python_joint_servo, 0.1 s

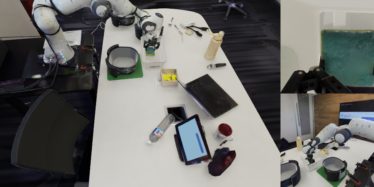R joints 16 78 -8 -56 9 123 101, 684 132 28, -18 -4 -98, 98 -8 -18, 70. Camera 443 -1034 1120, 7 55 -83, 99 -13 0
arm.servo_j([0.277, 1.366, -0.141, -0.980, 0.156, 2.147, 1.770])
arm.gripper.move(0.070)

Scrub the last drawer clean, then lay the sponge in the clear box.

arm.servo_j([0.251, 1.399, -0.112, -0.934, 0.183, 2.135, 1.756])
arm.gripper.move(0.031)
